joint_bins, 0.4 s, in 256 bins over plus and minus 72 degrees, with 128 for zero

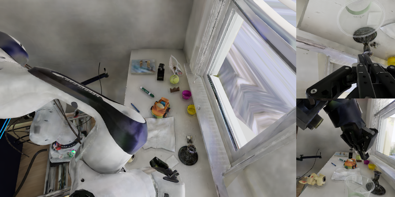R joints -8 -12 -43 -121 32 125 -82, 426 -393 197, 58 15 -80, -25 97 0, 6. Camera 311 -471 720, 19 60 -77, 95 -31 0

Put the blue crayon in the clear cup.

127 120 134 119 119 135 128 75
